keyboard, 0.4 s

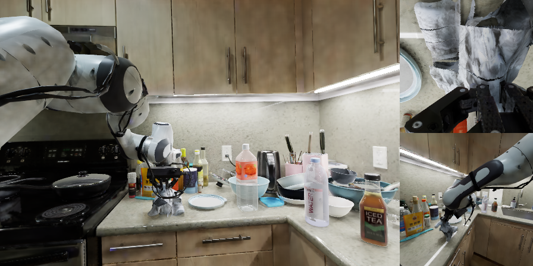R -175 279 913, -7 92 38, -99 -3 -11, 14. Camera 369, 0 1 100, 100 3 0

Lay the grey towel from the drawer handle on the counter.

> a1 f16 w10 x14
